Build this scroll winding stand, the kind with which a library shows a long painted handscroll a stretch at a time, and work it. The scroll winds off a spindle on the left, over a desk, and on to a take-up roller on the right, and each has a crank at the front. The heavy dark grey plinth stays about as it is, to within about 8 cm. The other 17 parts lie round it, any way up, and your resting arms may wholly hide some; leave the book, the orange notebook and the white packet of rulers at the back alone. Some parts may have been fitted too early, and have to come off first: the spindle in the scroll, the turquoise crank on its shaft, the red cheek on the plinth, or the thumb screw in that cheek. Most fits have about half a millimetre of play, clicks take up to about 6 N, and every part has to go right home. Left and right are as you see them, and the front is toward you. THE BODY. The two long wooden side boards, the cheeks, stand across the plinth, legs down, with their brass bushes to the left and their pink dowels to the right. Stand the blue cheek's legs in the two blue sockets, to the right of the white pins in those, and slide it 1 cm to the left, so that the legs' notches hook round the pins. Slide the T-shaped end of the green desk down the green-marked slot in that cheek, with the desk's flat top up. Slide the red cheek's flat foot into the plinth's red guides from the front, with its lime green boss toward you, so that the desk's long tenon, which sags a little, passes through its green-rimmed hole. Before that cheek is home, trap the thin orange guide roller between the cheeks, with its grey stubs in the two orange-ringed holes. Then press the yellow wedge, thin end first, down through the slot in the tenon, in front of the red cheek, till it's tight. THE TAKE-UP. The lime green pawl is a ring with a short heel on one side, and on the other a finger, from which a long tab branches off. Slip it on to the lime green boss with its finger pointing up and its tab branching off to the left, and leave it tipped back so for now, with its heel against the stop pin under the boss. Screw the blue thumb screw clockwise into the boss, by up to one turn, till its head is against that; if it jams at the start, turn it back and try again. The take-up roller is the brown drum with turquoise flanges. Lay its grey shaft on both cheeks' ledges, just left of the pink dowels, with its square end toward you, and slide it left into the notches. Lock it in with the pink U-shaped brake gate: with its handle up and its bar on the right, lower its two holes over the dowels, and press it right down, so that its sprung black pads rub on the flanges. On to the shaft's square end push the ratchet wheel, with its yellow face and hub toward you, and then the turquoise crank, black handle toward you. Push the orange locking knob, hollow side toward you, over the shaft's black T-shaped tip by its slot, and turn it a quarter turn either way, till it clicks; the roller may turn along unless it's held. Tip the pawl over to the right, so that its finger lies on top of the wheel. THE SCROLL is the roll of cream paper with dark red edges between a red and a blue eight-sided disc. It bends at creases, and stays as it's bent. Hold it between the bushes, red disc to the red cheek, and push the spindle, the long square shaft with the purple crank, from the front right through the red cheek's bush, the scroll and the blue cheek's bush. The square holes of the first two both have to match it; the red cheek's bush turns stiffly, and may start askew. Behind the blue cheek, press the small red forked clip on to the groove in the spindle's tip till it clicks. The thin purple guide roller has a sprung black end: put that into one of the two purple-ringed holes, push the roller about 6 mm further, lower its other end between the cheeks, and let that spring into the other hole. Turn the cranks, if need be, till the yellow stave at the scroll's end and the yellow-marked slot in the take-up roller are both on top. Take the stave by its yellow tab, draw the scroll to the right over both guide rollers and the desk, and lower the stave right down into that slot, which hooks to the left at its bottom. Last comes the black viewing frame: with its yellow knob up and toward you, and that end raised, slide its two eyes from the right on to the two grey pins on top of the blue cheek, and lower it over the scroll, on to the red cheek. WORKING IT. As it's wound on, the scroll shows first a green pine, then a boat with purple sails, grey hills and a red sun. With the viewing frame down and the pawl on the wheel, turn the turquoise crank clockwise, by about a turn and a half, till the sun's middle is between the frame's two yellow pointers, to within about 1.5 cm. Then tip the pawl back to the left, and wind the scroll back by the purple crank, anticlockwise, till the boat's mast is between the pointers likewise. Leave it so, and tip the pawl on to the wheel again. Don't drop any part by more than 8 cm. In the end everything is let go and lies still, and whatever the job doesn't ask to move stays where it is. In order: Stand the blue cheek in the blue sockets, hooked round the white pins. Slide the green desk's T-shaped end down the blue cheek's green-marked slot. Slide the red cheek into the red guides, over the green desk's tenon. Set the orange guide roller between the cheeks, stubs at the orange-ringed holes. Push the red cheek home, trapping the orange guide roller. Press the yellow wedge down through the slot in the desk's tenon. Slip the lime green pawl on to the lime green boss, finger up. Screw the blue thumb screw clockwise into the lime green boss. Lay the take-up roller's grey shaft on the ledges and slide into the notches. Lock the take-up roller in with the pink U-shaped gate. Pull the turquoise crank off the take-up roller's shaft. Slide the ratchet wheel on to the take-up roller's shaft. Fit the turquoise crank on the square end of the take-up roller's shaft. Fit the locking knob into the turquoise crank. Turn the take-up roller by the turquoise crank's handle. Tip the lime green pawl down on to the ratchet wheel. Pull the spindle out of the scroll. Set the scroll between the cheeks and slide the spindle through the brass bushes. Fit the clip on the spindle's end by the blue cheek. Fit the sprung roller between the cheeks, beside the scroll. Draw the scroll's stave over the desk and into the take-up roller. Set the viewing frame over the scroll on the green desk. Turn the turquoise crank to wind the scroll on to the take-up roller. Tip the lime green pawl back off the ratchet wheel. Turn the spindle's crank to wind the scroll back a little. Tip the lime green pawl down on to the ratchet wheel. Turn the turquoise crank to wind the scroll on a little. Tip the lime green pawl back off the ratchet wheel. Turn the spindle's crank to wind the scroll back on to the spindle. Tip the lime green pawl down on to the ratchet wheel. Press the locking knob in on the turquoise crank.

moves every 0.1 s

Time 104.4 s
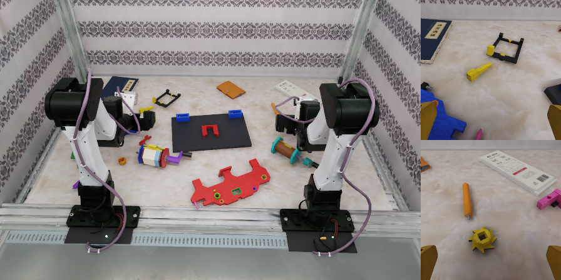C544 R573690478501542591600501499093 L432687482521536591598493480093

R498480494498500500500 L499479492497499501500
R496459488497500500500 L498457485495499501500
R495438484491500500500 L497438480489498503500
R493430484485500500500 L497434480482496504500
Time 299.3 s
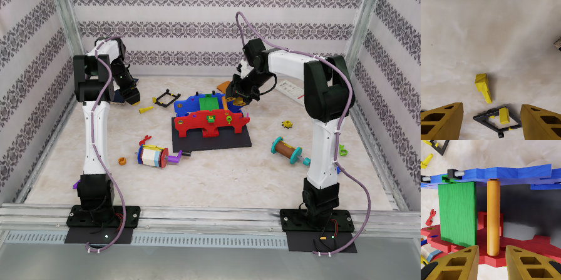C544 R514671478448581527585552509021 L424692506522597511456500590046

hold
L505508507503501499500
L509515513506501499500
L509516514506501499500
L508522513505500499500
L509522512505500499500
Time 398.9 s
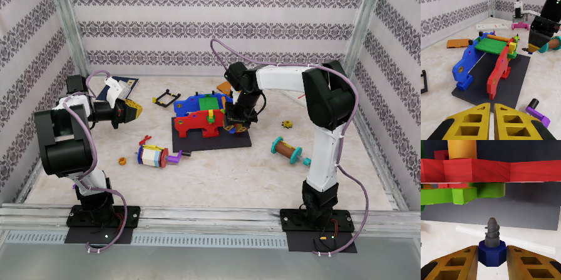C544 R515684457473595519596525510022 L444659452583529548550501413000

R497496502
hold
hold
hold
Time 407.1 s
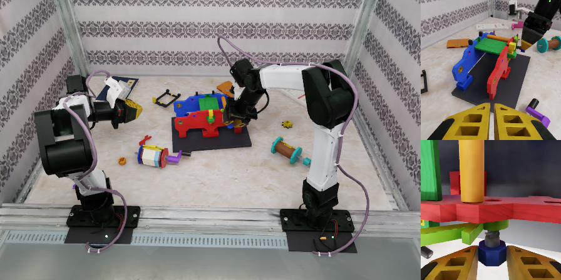C544 R514683463465591521594533512022 L444659452583529548550500413000

R500496504501500503490
R500496504500500513490
R499496503499500518490
R499497502501499509490
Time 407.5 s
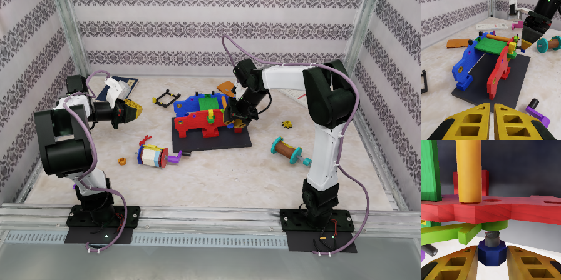C544 R514683463458589519591541511022 L444659452583529548550500413000

R499497502503499497490
R500497503504499488490
R501497504504500482490
R501497504503500485490
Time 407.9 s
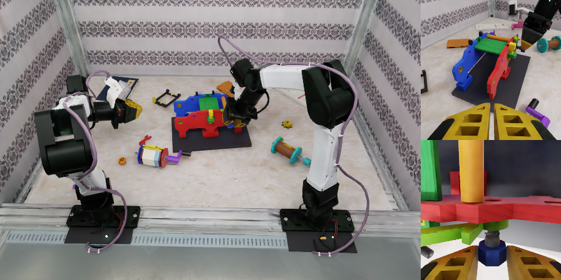C544 R514683463465591521594533512022 L444659452583529548550500413000

R502497504502500490490
R501497504502501495490
R501497504502501497490
R501497504501501497490
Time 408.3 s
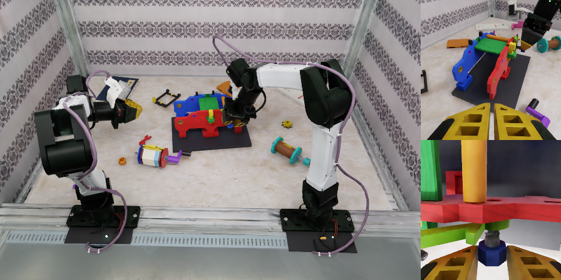C544 R514683463469593522595529513022 L444659452583529548550500413000

R501497504
R501497504
R501498503
R501498503
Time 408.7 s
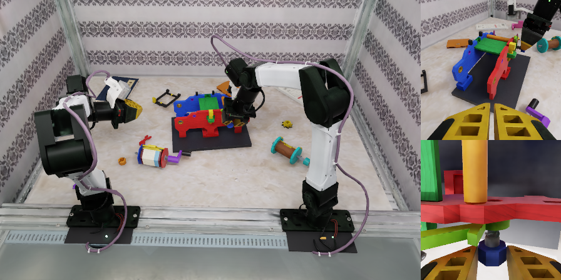C544 R514683463471593521595527513022 L444659452583529548550500413000

R500498503
R500498503
R499498502
R499498502
R499498502
R499498502
R499498502
R499498502
R499498502
R499498502
R499499502
R499499502
R499499502
R500498499
R501498496
R500499496
R501498496
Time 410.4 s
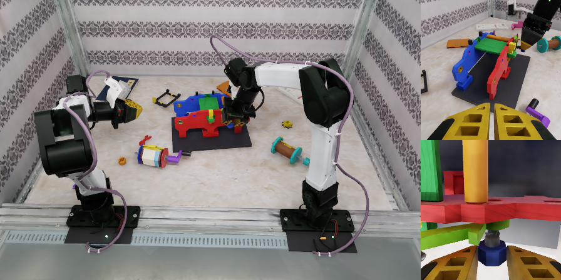C544 R514683463472593522596526512022 L444659452583529548550500413000

R501498496
R501499496
R501499496
R501499496
R501499497
R501499497
R501499497
R501499497
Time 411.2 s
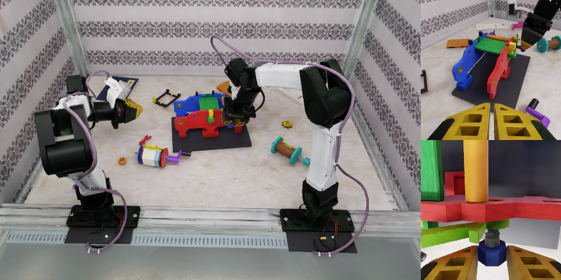C544 R514683463471593523596527513022 L444659452583529548550500413000

R501499497
R501500496
R501500495
R501500495
R500500498497500498490
R499499501498500496490
R499499501498500496490
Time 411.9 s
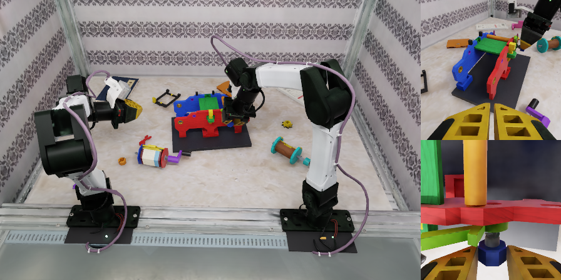C544 R514683463472593525596526513022 L444659452583529548550500413000

R500499502498500494490
R500499503498500493490
R500499504498500496490
R499499504498500499490
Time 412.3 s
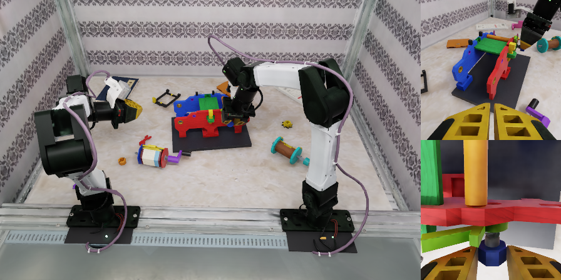C544 R514683463475594524597523513022 L444659452583529548550500413000

R499499505498500502490
R498499505498499504490
R497499505498499502490
R497499505499499499490
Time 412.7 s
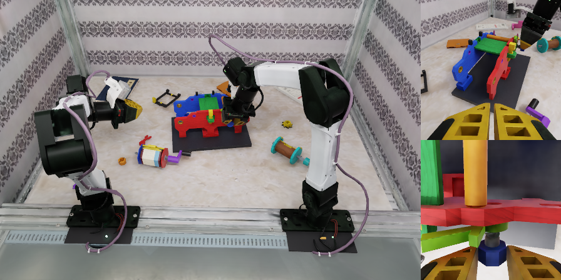C544 R514683463474594523596524512022 L444659452583529548550500413000

R497499506499499497490
R497499506499499495490
R498499507499500497490
R499500507500500500490
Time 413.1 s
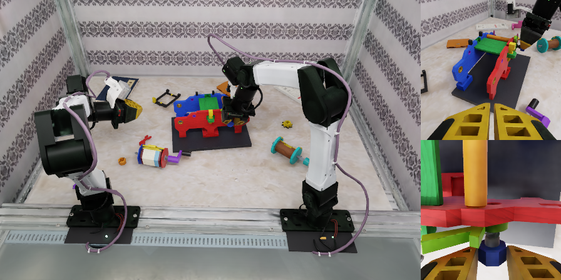C544 R514683463475594522597523512022 L444659452583529548550500413000

R499500507500500502490
R497500506500499504490
R497500506500499504490
R497500506500499504490
R497500506500499503490
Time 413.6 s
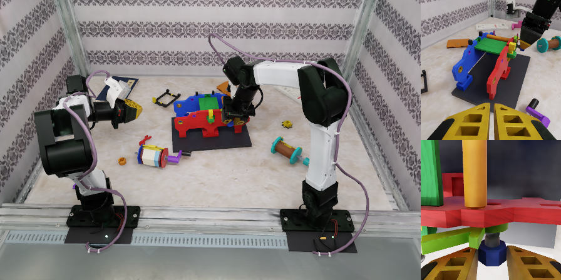C544 R514682463474594522596524512022 L444659452583529548550500413000

R497500506501499503490
R497500506
R497500506
R497500505
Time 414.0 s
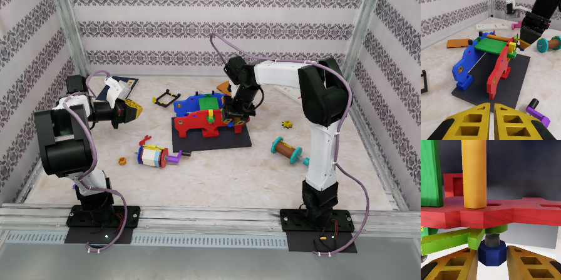C544 R514682464472594521596526512022 L444659452583529548550500413000

R498500505
R497500505
R497500504
R498500504
R498501503500500506490
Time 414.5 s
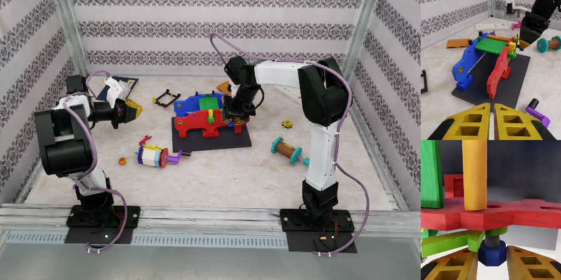C544 R514682464472593521596526512022 L444659452583529548550500413000

R499502502500500511490
R499502501499500515490
R498502498499500516490
R498501499498500516490
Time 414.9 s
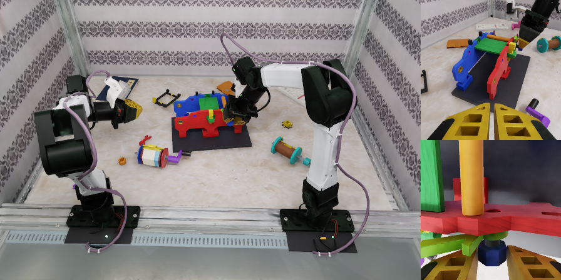C544 R514683465459589520591540512022 L444659452583529548550500413000

R498501499498500516490
R498501500498500517490
R498501500499500517490
R498501500499500517490
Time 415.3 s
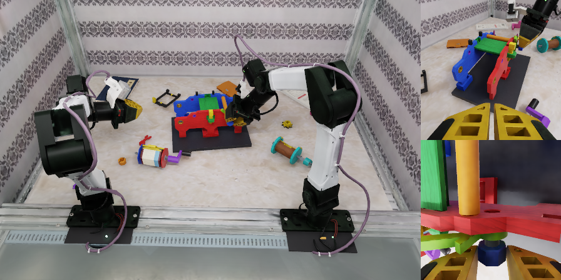C544 R514683465444581518583555510022 L444659452583529548550500413000

R498501500498500517490
R498501500498500517490
R498501500498501517490
R498501500498501517490
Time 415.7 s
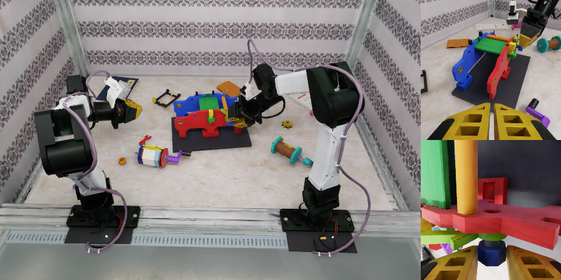C544 R514683465431570516572569511022 L444659452583529548550500413000

R498501500498501516490
R497501500498502513490
R498501500497502509490
R498501500497502505490
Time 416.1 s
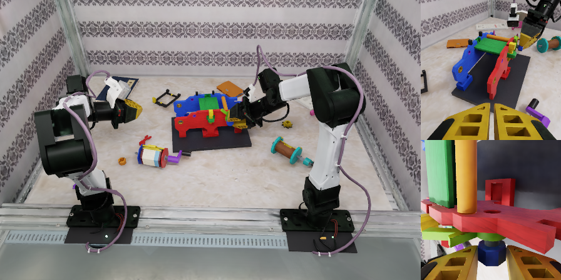C544 R514683465423562516564577510022 L444659452583529548550500413000

R498501500498502503490
R498502500498501502490
R499502500
R499502500
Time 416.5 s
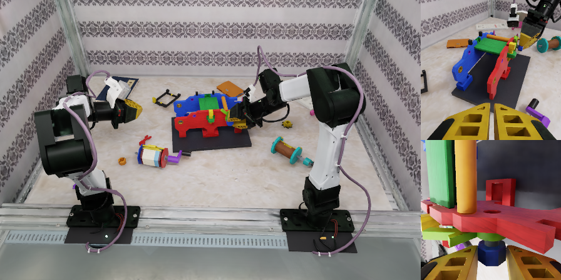C544 R514683465423561516563577510022 L444659452583529548550500413000

R499501500
R498502500
R499502500
R500506492495500500490
R501510484491499499490
R501510484491499499536
R501510485492499499536
R502510484491499499529
R502514479488499498500
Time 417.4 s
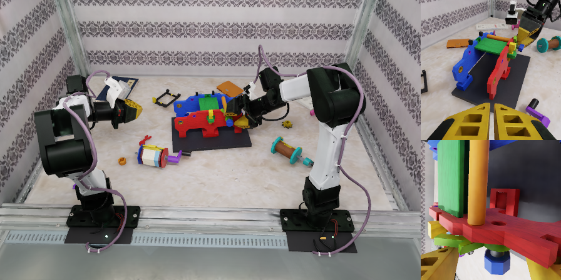C544 R514681468422559520562578514057 L444659452583529548550500413000

R503516475486499497500
R503517474485498497500
R503517474485498497500
R503517475485499497500
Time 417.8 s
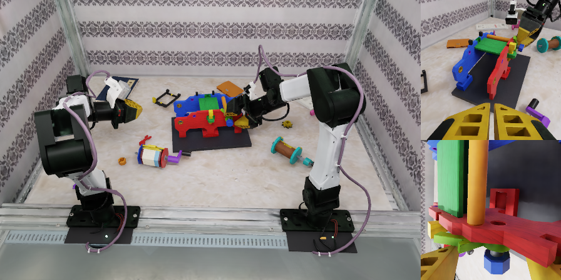C544 R514681467422559519562578513057 L444659452583529548550500413000

R503516477486499497500
R510504476489497498500
R516490477492495499500
R515486484496496500500
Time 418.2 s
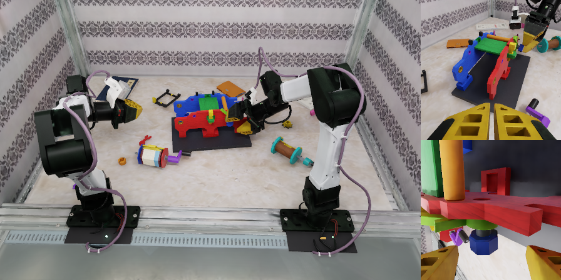C544 R516684462423562512563577507057 L444659452583529548550500413000

R513483493499499500500
R508484499
R506486503501501500500
R505486505
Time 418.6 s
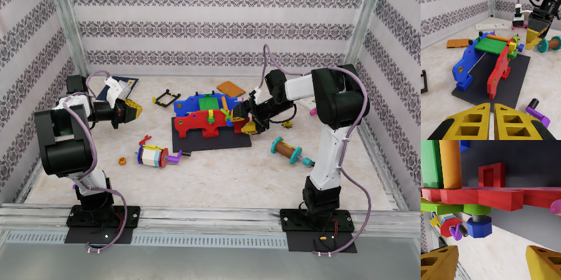C544 R519683461423563512564577507057 L444659452583529548550500413000

R503486505
R502486503
R502487502
R502488502
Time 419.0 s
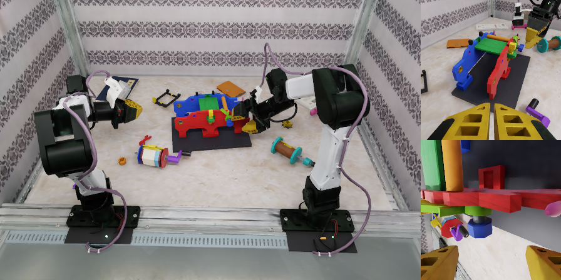C544 R520682462423563513564577507057 L444659452583529548550500413000

R501489502
R500493501
R500497499
hold
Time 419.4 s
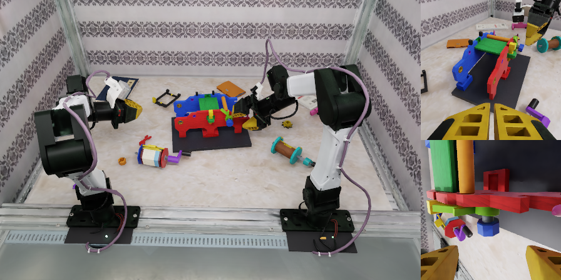C544 R520679462423563513564577507057 L444659452583529548550500413000

hold
hold
hold
hold
R503499498507499495480
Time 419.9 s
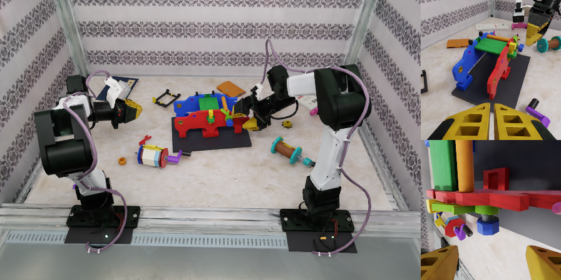C544 R520679462423562513564577508053 L444659452583529548550500413000

R506497495512498489480
R509498492517497484489
R512504489517496480500
R513513486516496477500
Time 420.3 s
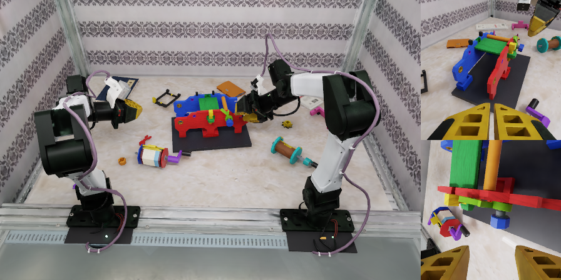C544 R521673461428566523569568524038 L444659452583529548550500413000

R514517487515497475500
R515518488516498475500
R516515491517498475500
R517515493518498475500
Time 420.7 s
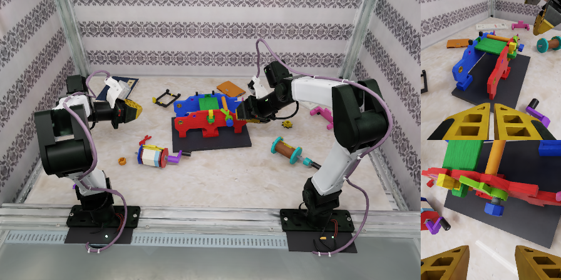C544 R523673457439573532579548539038 L444659452583529548550500413000

R517514495519498474500
R516514496519499474500
R515512499520499475500
R515511502521499476500
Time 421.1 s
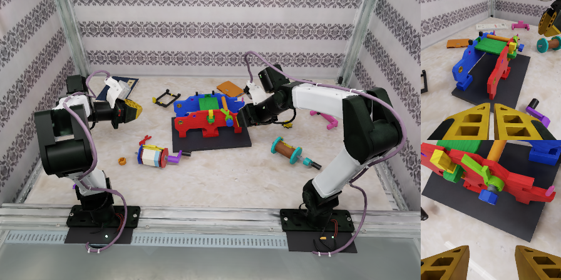C544 R525674453452577542583524550038 L444659452583529548550500413000

R514509504522500476500
R512507507523500476500
R510504508524500477500
R510503510525500477500
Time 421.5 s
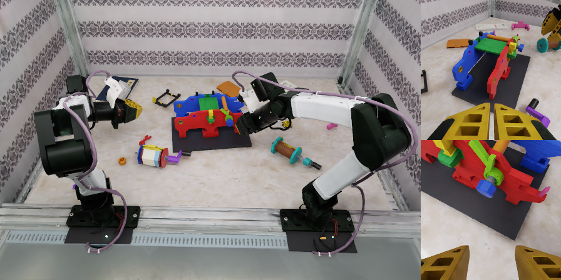C544 R526675451464577553581498558038 L444659452583529548550500413000

R510503511525501478500
R509502512526501478500
R508501513526501479500
R506499514527501479500
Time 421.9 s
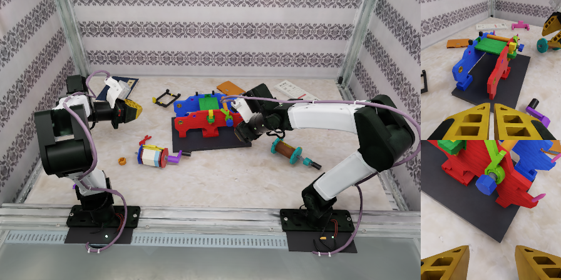C544 R526677450474571565574471561038 L444659452583529548550500413000

R505497515527501480500
R503497515528501480500
R502498515527501480500
R501501514527502480500
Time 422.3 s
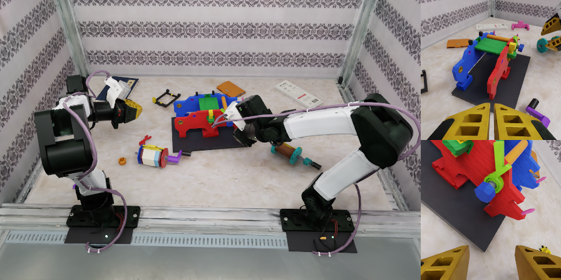C544 R524678451481559578562446556038 L444659452583529548550500413000

R500501514527502480500
R500500514526502482500
R500497513525502483500
R499495512524503486500
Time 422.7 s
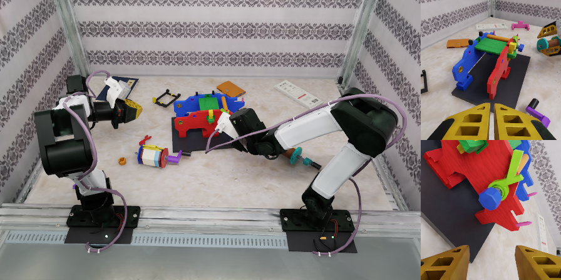C544 R522681454486547587547426547038 L444659452583529548550500413000

R499494510523503487500
R499495509522503489500
R501495508521503489500
R501494506519503491500
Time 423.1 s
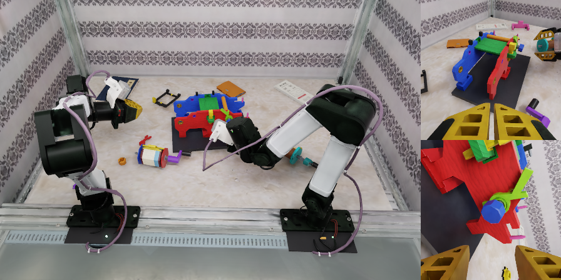C544 R519682456487534593534413536038 L444659452583529548550500413000

R502493505517503493500
R502493503516503495500
R503495502515504495500
R504497501513504495500
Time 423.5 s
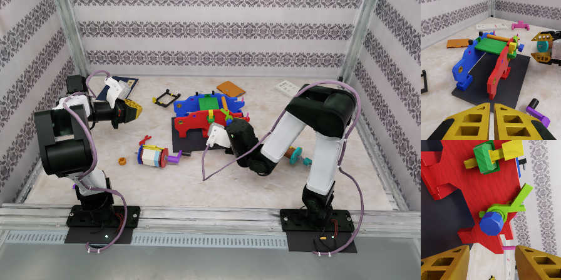C544 R517682458487524596525407526038 L444659452583529548550500413000

R505497500512504496500
R506496500511504497500
R506498499510504496500
R507500498510504496500
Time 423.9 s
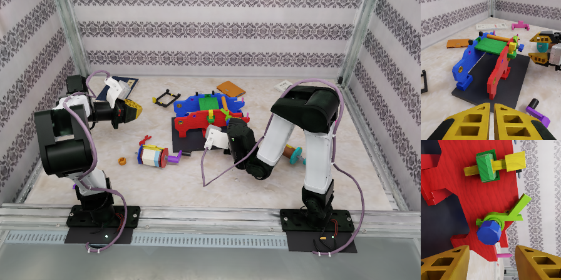C544 R515682459486516598519404519038 L444659452583529548550500413000

R507501498509504496500
R507501497509504497500
R507500497509504497500
R506500497507504494500
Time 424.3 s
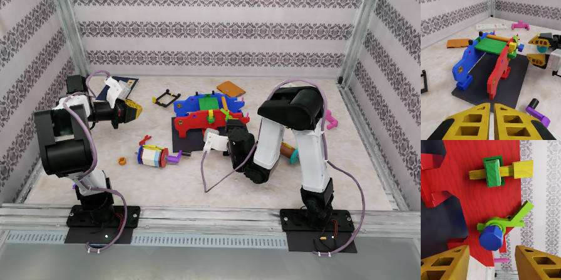C544 R514683460485511598512402513038 L444659452583529548550500413000

R506500498505503491500
R505500498502503487500
R504502499500502483500
R504502499500503487500
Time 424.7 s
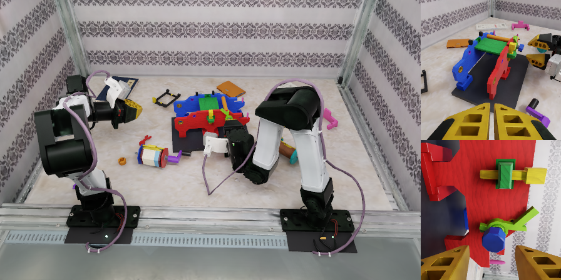C544 R513683460485511598498401511038 L444659452583529548550500413000

R505500498500503492500
R505500498501503497500
R505499498501504499500
R505498498501504501500
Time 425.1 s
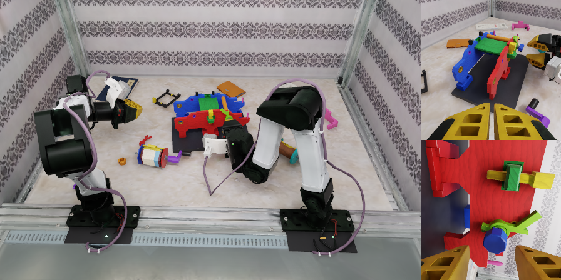C544 R513684460485513598492401512038 L444659452583529548550500413000

R505498498501504501500
R505498498501504502500
R505498499501503502500
R504498499501502502500
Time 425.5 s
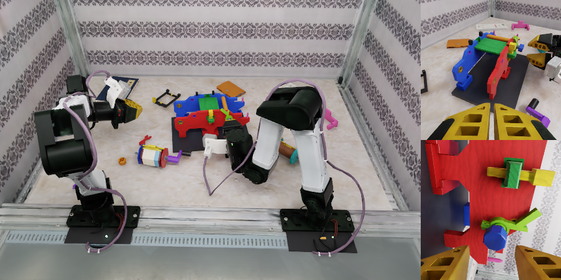C544 R514684459488512598492401511038 L444659452583529548550500413000

R503499499
R502499499
hold
hold
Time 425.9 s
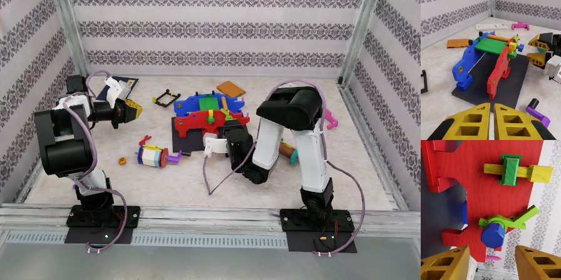C544 R514683460489511599493401511038 L444659452583529548550500413000

hold
R501502499
R500502499
R500502500
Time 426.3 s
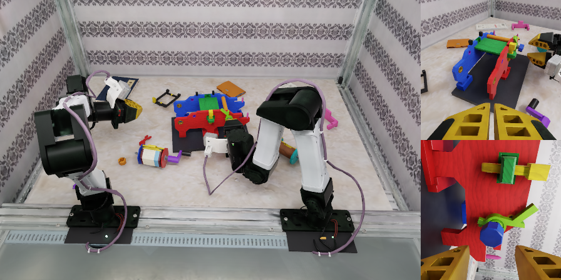C544 R515683459488511599494401510038 L444659452583529548550500413000

R500502500
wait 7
R497495504503499503500
R494488509507498507500
R494489511507498506500
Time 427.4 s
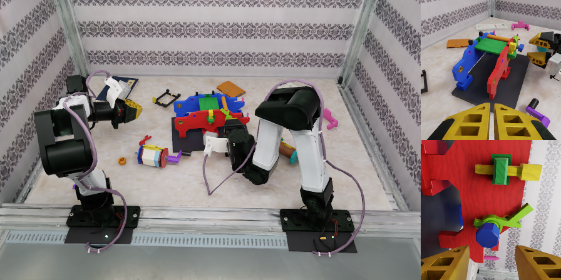C544 R514682460487508599498400508038 L444659452583529548550500413000

R493491512506498503500
R493495511504498500500
R493500510502499498500
R495506508500499496500
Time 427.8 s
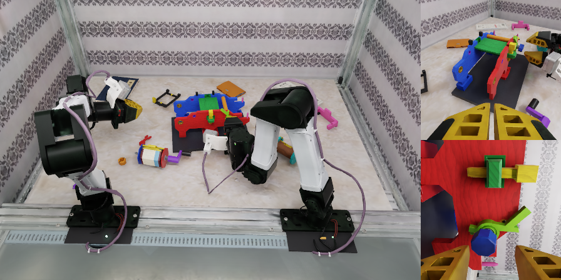C544 R514682462487506599500400506038 L444659452583529548550500413000

R496506507500499496500
R496505508499499495500
R496505510499499494500
R497502510498501494500
